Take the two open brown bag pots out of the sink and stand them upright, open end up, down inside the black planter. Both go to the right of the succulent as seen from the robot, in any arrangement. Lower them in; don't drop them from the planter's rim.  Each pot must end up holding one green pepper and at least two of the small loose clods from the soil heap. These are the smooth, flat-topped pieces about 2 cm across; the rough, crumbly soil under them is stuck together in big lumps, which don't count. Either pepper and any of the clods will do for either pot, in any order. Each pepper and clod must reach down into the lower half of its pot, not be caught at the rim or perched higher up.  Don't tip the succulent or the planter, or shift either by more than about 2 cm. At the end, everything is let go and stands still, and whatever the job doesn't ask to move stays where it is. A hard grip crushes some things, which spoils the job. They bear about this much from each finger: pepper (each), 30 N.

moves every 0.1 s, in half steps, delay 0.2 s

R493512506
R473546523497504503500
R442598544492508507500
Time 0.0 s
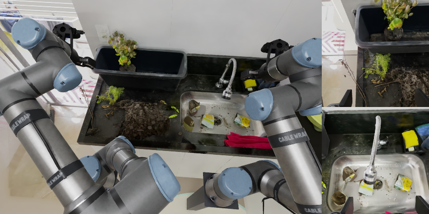C557 R602644377505588548600499492087 L421639390502587550600503491088

R408658563488514510500
R376716566483518511500
R397684552486516508500
R382716537484518509500
R375738516483520507500
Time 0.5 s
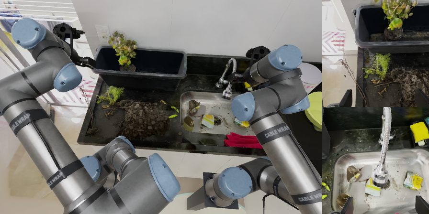C557 R592660384503590544599503487087 L421639390502587550600503491088

R402694506487516506500
R398714487487518504500
R406716465487520504500
R414718451488520502500
R429698444490518501500
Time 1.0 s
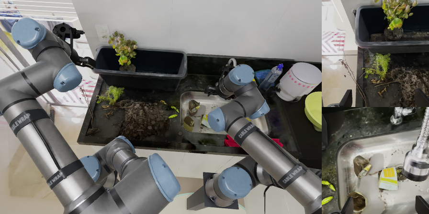C557 R575692387503593536597505478087 L421639390502587550600503491088

R449654448492514500500
R470602463496510499500
R484560475498506499500
R492532488
R496516493
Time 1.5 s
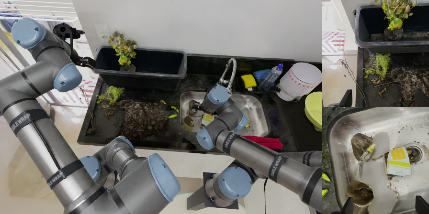C557 R565718381506595531595505469087 L421639390502587550600503491088

R499508496
hold
hold
hold
hold
